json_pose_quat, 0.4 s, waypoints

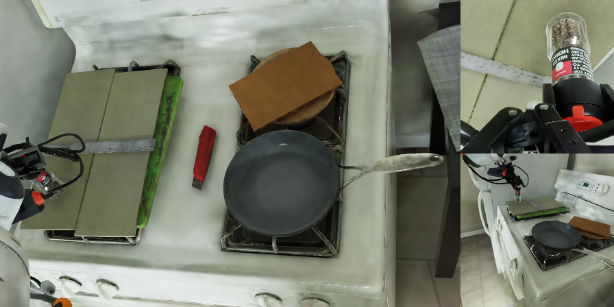R 594 356 164, 46 10 -88, -23 97 -1, 41. Camera 109 -230 901, 50 22 -84, -5 -96 -28
{"arm": {"position": [0.594, 0.356, 0.164], "rotation": [0.244, -0.111, 0.963, 0.024], "gripper": 0.041}}

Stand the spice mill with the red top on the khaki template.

{"arm": {"position": [0.601, 0.358, 0.161], "rotation": [0.257, -0.110, 0.960, 0.029], "gripper": 0.066}}
